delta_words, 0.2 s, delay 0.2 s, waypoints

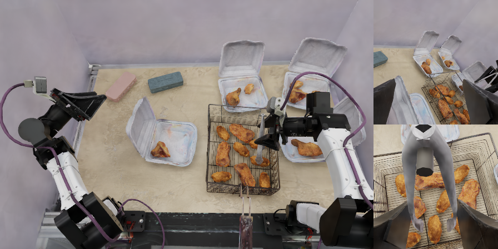R 195 760 398, -87 42 25, 28 1 96, 58. L -302 610 458, 61 -13 79, 60 -57 -56, 87. Camera 986, -5 87 50, 100 5 0

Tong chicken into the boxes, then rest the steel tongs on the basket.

R right 1 down 1 near 1 tipnear 1 close 2 L right 0 tipaway 0 open 1
